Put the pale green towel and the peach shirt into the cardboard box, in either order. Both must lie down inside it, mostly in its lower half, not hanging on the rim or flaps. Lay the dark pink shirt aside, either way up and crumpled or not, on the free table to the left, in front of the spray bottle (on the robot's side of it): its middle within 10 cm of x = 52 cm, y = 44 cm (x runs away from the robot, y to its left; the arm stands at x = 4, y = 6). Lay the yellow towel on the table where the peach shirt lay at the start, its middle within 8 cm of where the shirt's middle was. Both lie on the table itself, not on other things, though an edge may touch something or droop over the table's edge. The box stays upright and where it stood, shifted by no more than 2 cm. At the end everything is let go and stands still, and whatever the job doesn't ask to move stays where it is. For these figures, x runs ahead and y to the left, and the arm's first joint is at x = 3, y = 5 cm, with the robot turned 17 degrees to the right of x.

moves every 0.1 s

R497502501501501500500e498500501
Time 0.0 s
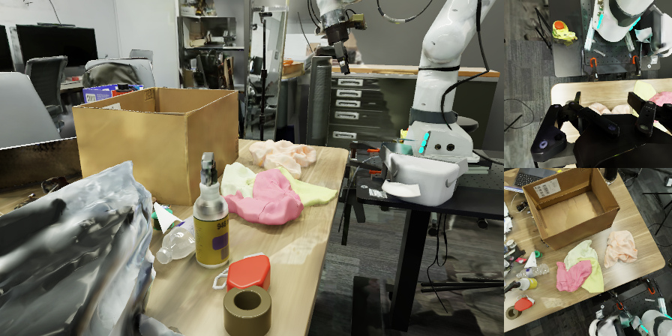C520 R587532578525593474464484408082e657423527

R489508504503503500500e491498503
R476516507507505500500e480497507
R461527509510509500500e467496512
R447538509513512500500e454496516
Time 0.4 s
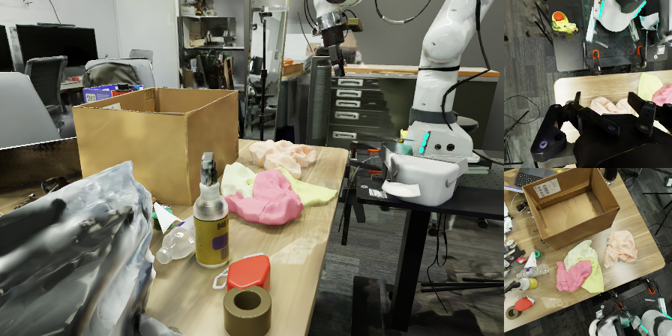C520 R581536580522595480460490409082e653422528

R436547506514514501500e442497520
R428555502514516503500e434500522
R424560496513517505500e429504523
R423563491511518506500e427508523
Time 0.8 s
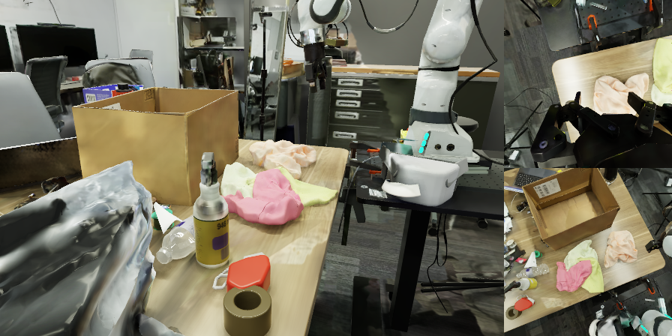C520 R561551581515599492447502415082e638422533

R426562485509518507500e428512522
R431560481507517508500e432516521
R438555480505517509500e438518519
R447547480503515509500e446518515
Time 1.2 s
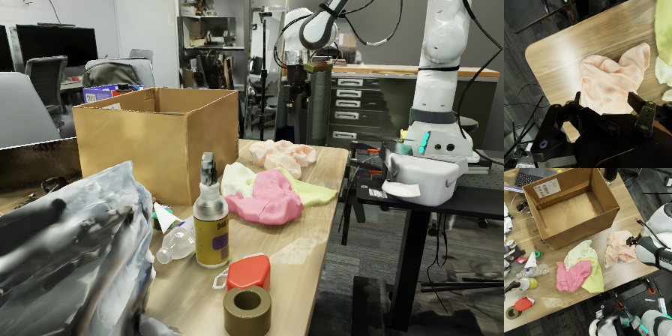C520 R544566576507600499436504423082e621425538

R457538481501513507500e457517512
R468526486500509505500e469513508
R479514492499506503500e481508505
R486506497499504502500
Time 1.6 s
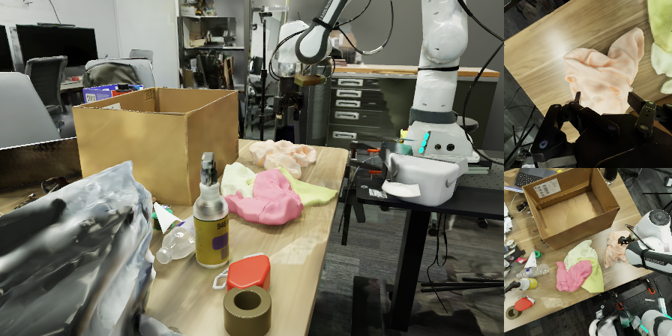C520 R535576571501600500429501429082e611429540

R491501499499503501500
R493499498
R494500498
R494500498
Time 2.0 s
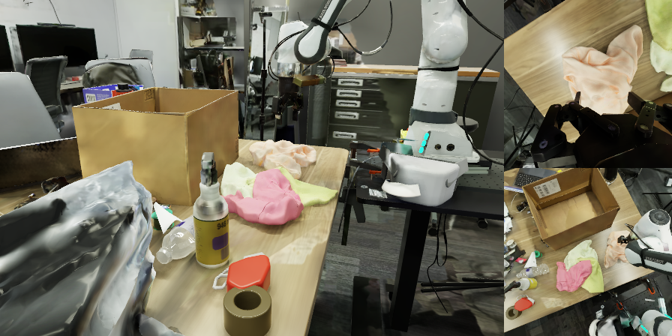C520 R534576571500600500428500430082e611429541

R495500498
R496501498
R498501498
hold
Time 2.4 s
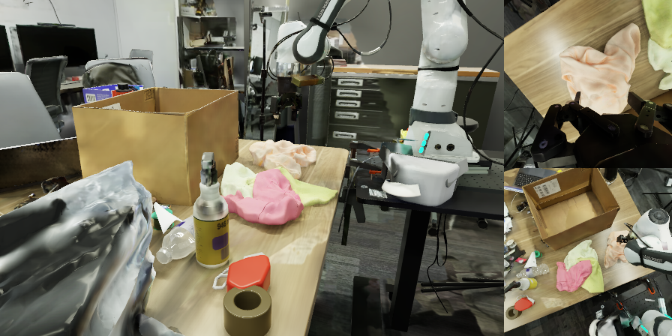C520 R533576571499600500428499431082e610429541

hold
hold
hold
hold
R501512500500500500479
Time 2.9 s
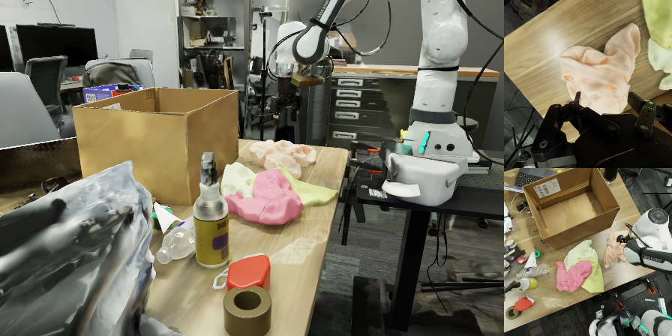C520 R532576571500600500428499431082e610429541

R502524500500500500479
R501535501500500500481
R500543502500500500491
R499534503
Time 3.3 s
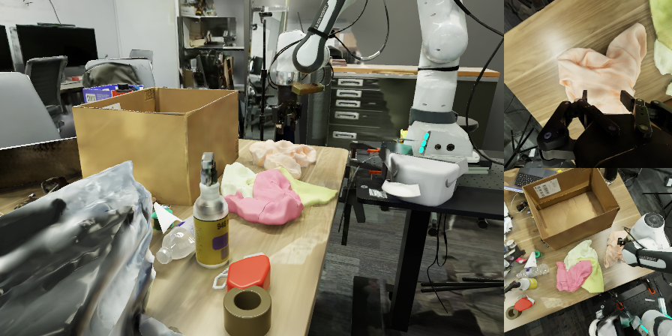C520 R534583570501600499428500431061e605432543

R498531504
R497527505
R497525505
R498519505
